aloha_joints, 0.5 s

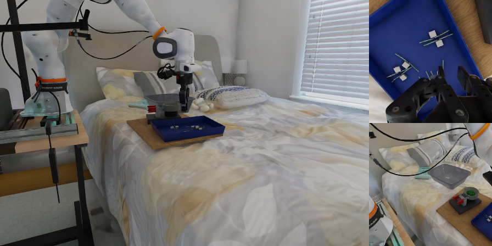R joints -21 34 -6 -109 7 142 0, 563 -279 125, 1 3 -100, 52 85 3, 29. Camera 164 -1309 344, 35 90 -25, 93 -36 0
[-0.373, 0.586, -0.101, -1.903, 0.119, 2.486, -0.009, 0.33]

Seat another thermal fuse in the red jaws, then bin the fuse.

[-0.412, 0.704, -0.078, -1.787, 0.115, 2.503, -0.100, 0.32]
